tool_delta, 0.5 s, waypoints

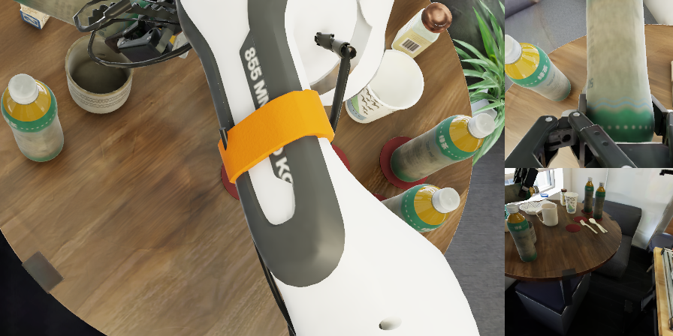R 10 648 319, -58 81 6, 34 17 92, 60. Camera 848, 23 95 23, 97 -24 0

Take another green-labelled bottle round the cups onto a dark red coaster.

R358451344490420490460
